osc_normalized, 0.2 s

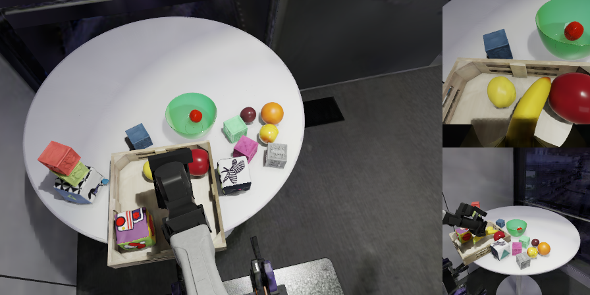R 439 67 62, 77 15 -62, 7 -99 -15, 34. Camera 150 1 766, 47 -12 -88, -25 -97 0

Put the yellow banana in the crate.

[-0.003, 0.002, -0.039, -0.001, 0.008, 0.002, 0.27]
